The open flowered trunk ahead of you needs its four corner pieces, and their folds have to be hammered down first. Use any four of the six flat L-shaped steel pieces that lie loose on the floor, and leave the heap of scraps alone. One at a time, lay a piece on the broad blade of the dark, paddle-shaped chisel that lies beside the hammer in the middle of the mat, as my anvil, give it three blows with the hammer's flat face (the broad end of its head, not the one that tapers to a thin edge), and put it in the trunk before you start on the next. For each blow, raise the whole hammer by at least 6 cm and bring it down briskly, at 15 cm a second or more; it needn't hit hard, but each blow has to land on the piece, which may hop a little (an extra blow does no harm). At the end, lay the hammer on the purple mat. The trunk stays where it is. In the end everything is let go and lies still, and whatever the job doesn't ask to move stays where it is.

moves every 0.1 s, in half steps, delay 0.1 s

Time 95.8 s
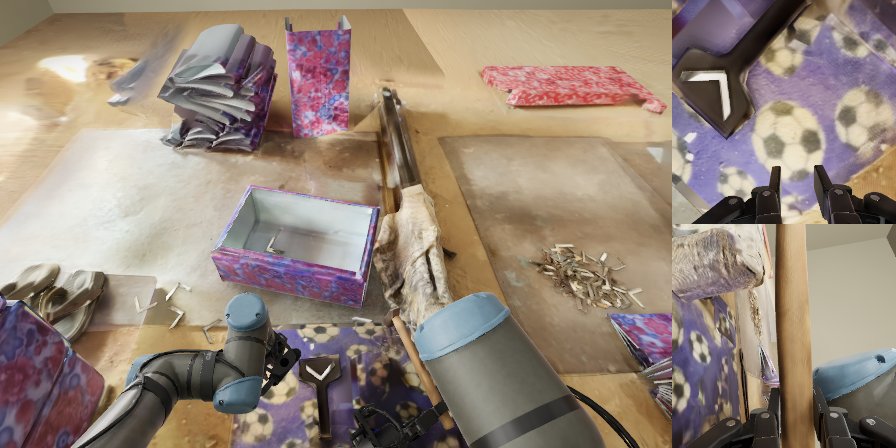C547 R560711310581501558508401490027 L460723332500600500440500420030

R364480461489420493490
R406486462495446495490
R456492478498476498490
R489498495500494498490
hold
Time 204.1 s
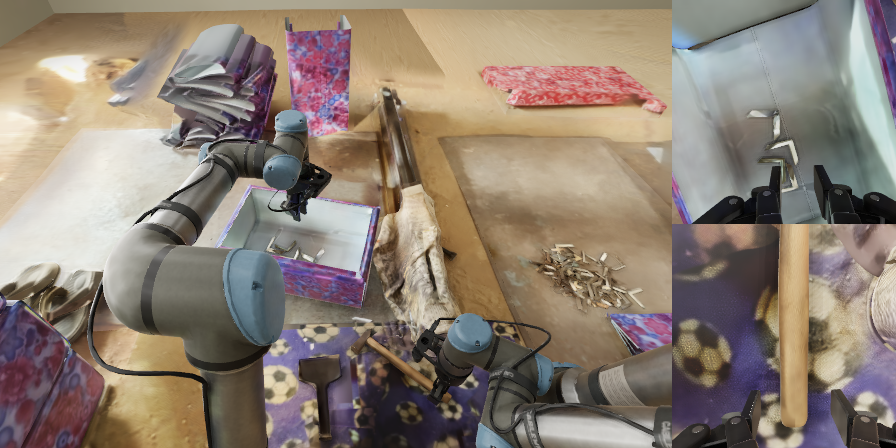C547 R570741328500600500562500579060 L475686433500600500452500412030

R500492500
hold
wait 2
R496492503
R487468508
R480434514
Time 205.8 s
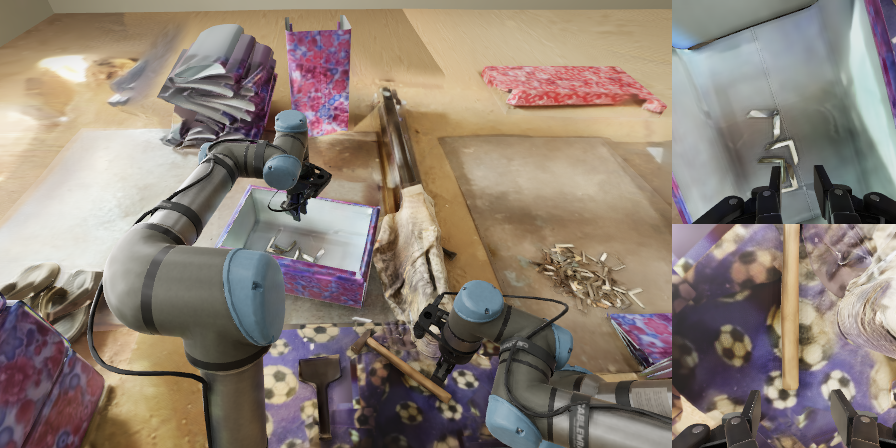C547 R567715331500600500562500579060 L475686433500600500452500412030

hold
hold
hold
hold
hold
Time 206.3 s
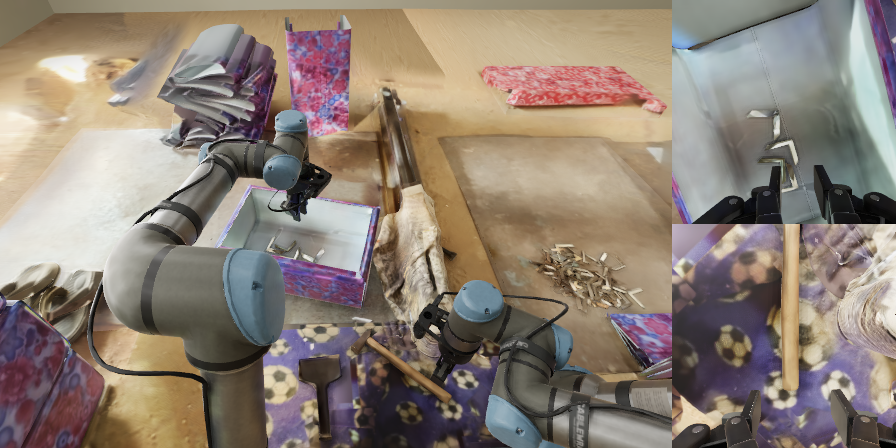C547 R567715331500600500562500579060 L475686433500600500452500412030

hold
hold
hold
hold
hold
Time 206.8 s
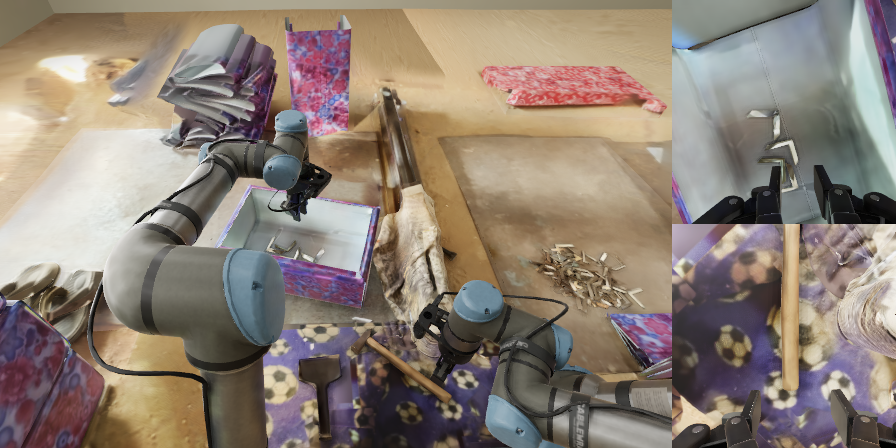C547 R567715331500600500561500579060 L475686433500600500452500412030

done
